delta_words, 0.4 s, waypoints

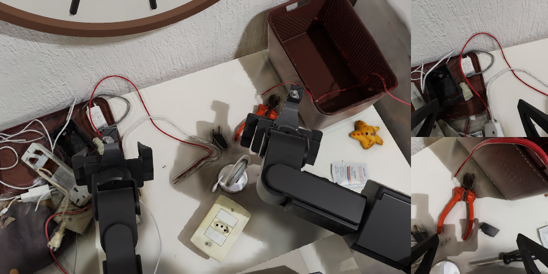R 154 731 313, 15 83 54, 96 1 -27, 99. L -187 725 274, -23 55 80, 97 16 17, 99. Base. Camera 834, 0 92 38, 100 0 0

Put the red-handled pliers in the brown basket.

R right 0 B519502500
